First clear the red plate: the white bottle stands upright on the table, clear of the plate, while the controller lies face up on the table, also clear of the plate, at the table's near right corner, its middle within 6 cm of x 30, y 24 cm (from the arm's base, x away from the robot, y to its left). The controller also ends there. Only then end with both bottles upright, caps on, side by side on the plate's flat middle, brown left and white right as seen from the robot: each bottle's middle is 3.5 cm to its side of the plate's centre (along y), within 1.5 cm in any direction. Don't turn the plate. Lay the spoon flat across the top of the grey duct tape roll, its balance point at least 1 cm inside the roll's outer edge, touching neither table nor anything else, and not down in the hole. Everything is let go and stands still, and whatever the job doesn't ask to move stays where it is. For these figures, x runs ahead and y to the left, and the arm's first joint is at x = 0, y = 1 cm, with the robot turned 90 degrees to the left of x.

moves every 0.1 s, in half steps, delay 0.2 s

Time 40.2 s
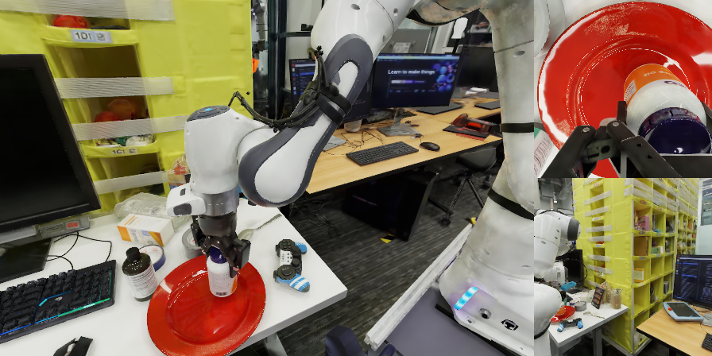C529 R473612344497600497585501448063e569478360

R494500500
hold
R498504498
R500504498
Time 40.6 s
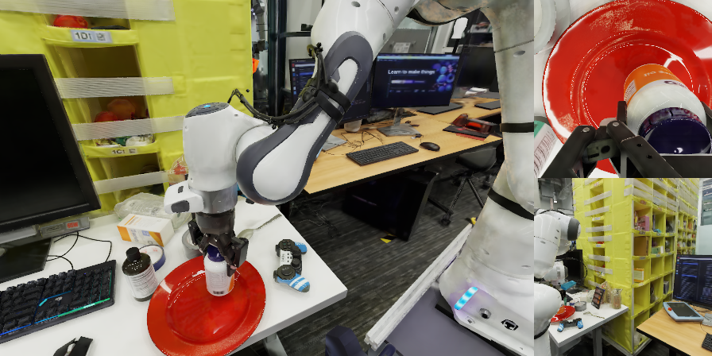C529 R472611344496600497586502448063e569478360

R500504498
R500504498
R500504498
R500504498
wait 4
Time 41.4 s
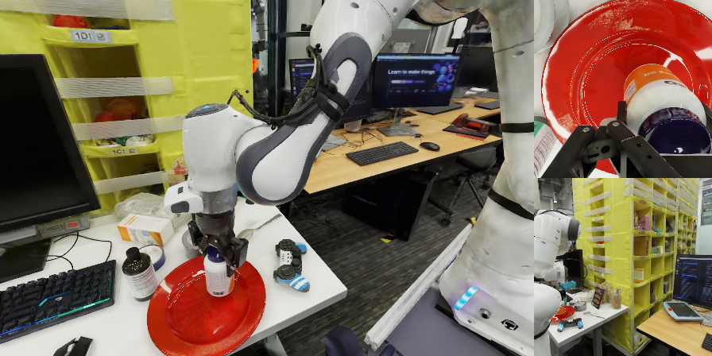C529 R472612344497600496586501448063e569479360

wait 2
R502514500
R502528500
R502536502
R500542504
R496540506
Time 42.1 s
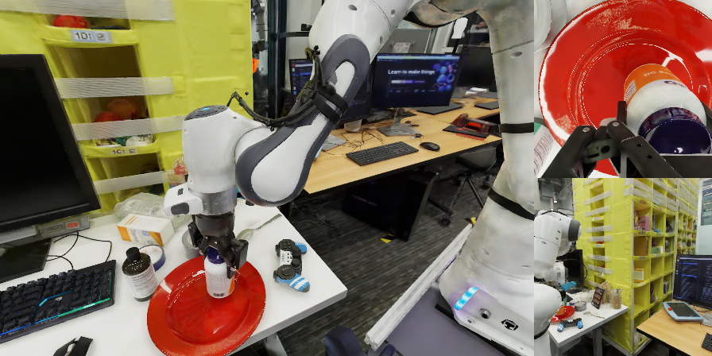C529 R473614344498600495585499448063e568480361

R490534505
R488524503
R488514503504502504490
R490508505504502504490
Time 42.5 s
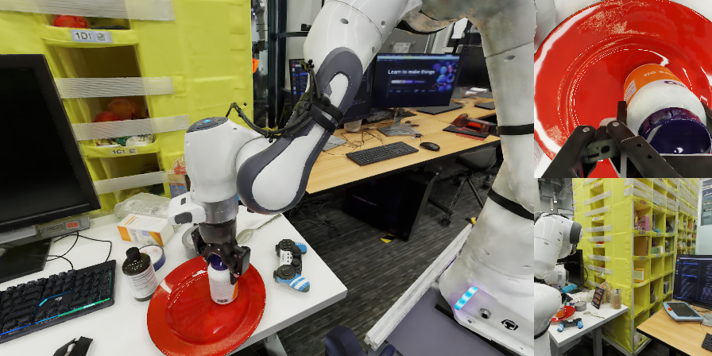C529 R474618344499600495586498449063e566482362

R490506505504502504490
R492506506506502504490
R494506506506502504490
R494504504504502504490
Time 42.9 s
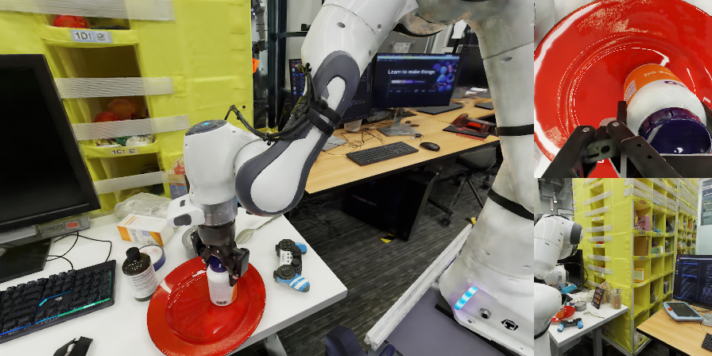C529 R473619344499600495586498449063e565482363

R496504502
hold
hold
hold
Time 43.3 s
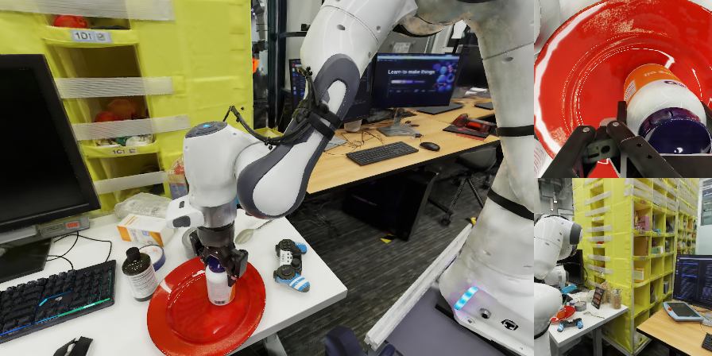C529 R472619344497600497585500448063e565483362

hold
hold
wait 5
R502498500500500500525
R502498500500500500525
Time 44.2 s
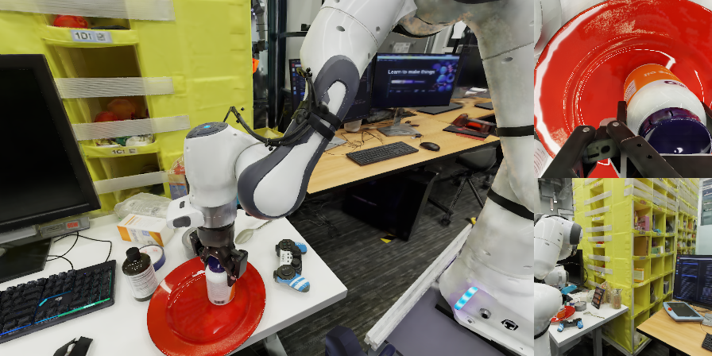C529 R472620344497600497585501448063e565483362

R502498500500500500525
R504498500500500500518
R504498500500500500510
hold
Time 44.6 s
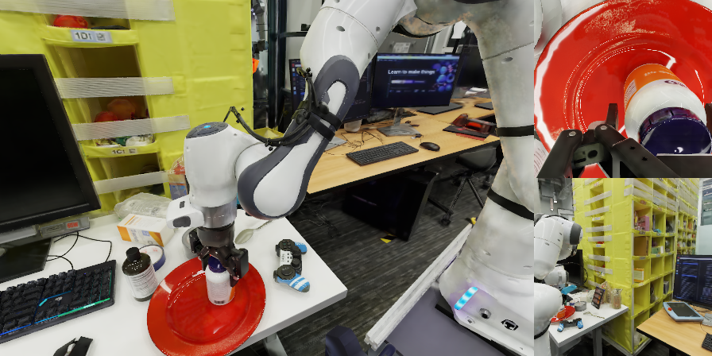C529 R472620344497600497585501448087e565483362

hold
hold
hold
hold
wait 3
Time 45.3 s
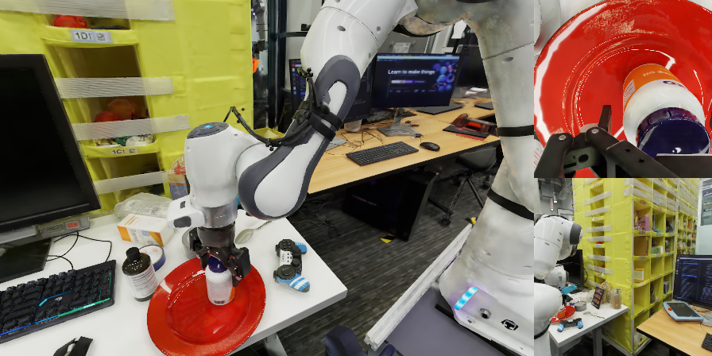C529 R472619344497600497585501448088e565482362

R500476500
R500454500
R496404500
R496364500
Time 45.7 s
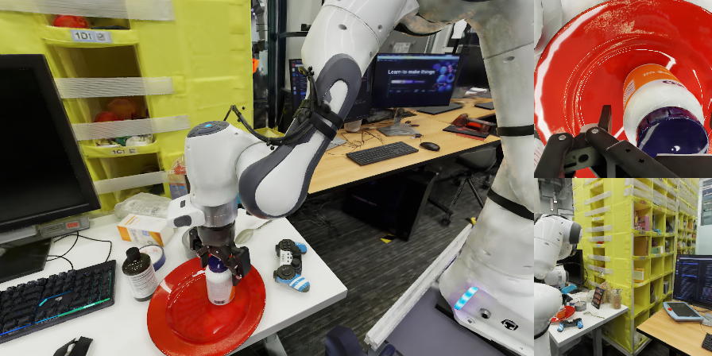C529 R472618344496600497585502448088e567481361

R446366503500502496500
R394384507502508494500
R344422504502512492500
R310458496499518490500
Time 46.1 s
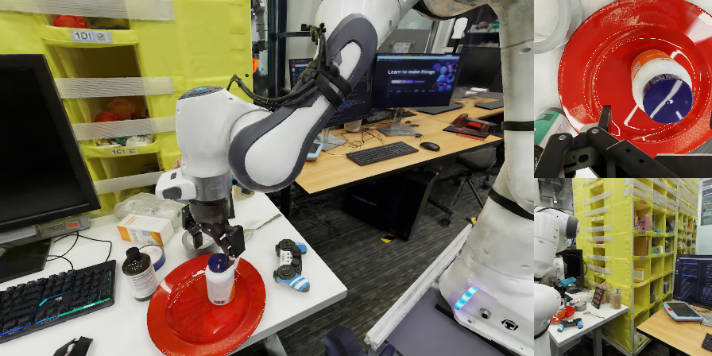C529 R467599346495600499584504445088e570478358

R300490498497520490500
R300514502497520488500
R334528505497516488500
R363532507497514490500
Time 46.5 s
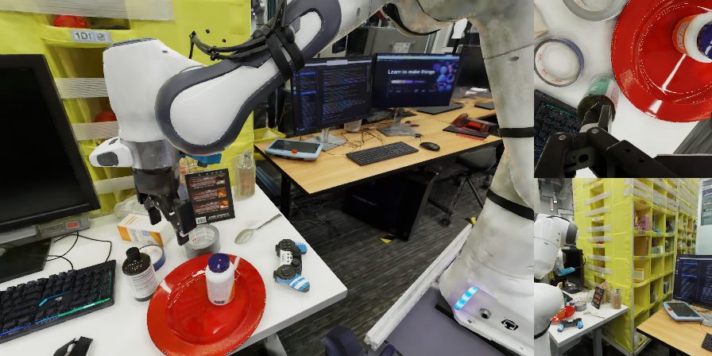C529 R443588345496600501579504439088e560486357

R410532507498510492500
R446528507500506494500
R470524506500504494500
R484520505502502494500
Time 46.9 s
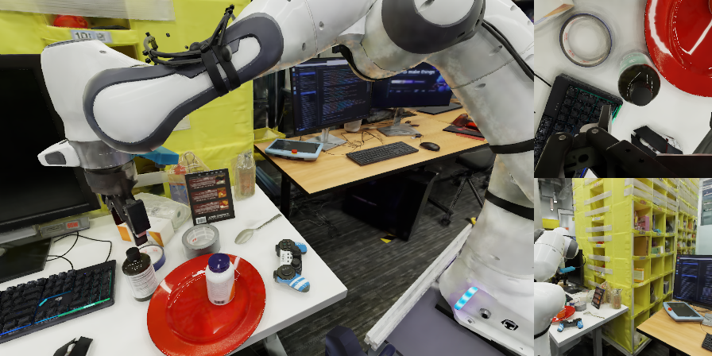C529 R428590345498600499576501435088e548499357

R490518503502502494500
R494520502502500494500
R492518502
R490510503
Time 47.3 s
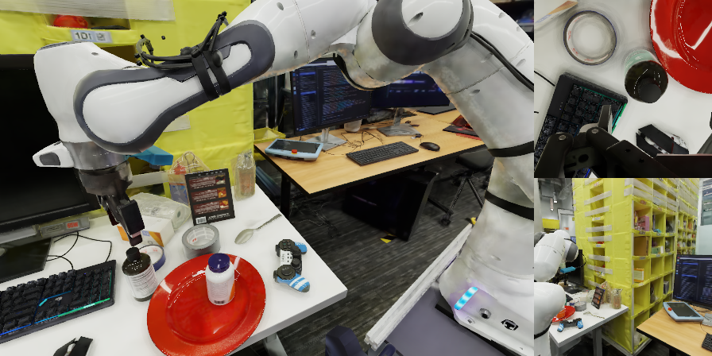C529 R427591346499600500575500434088e545503356

R492502506
R494494506
R498492504
R502494502
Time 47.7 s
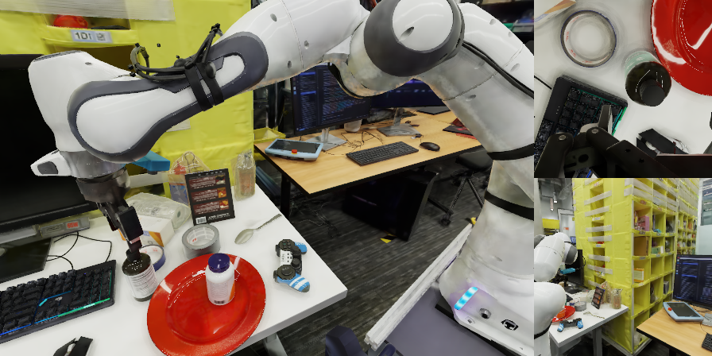C529 R426593346500600500575500434088e543505355

R504498498
R506500498
R506500498
R506500498
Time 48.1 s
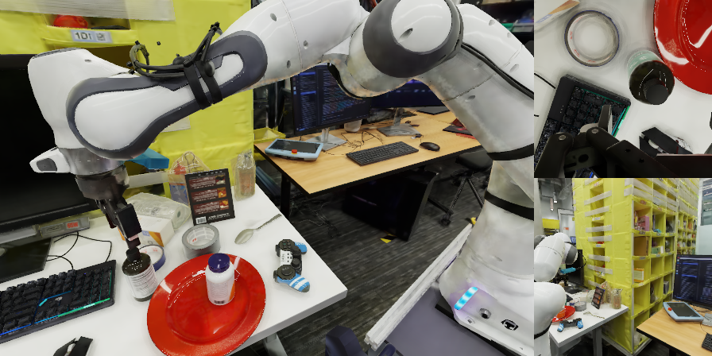C529 R425592346500600500575500434088e543506355

R506500498
R506500498
R506500498
R504498498
R504496500
R502496500
R502496500
hold
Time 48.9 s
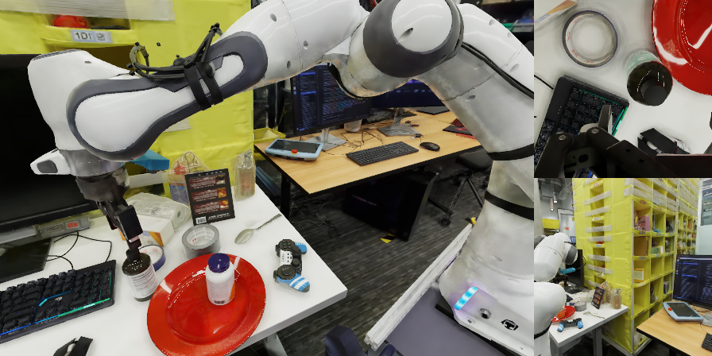C529 R426592346500600500575500434088e543505355

hold
hold
hold
hold
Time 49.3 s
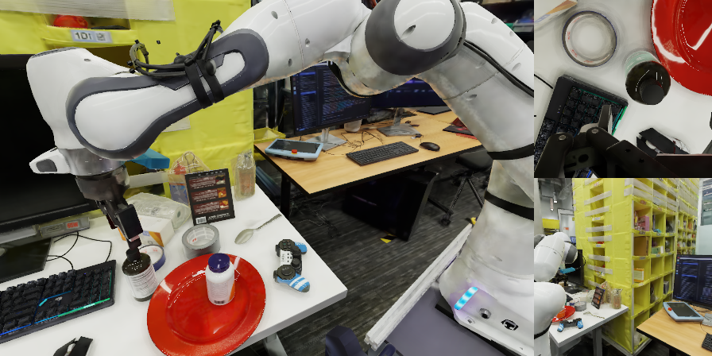C529 R426592346500600500576500434088e544505355

hold
hold
hold
hold
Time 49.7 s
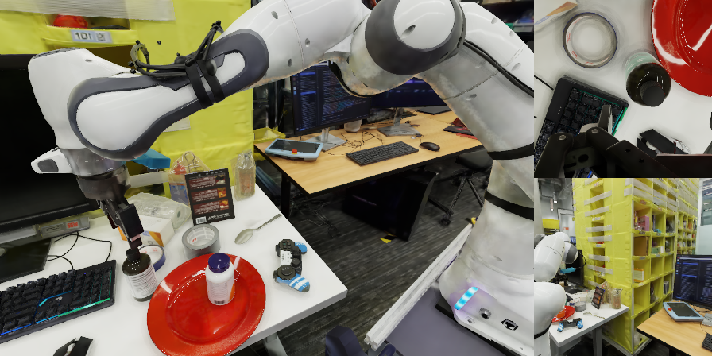C529 R426592346500600500575500434088e544505356

R498520498
R500540498
R500576500
R500604502
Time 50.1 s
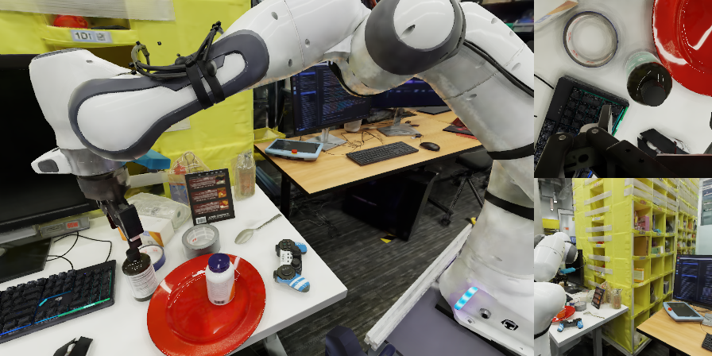C529 R426593346500600500576500435088e544505356

R496608502
R494600502
R492580502
R490564501
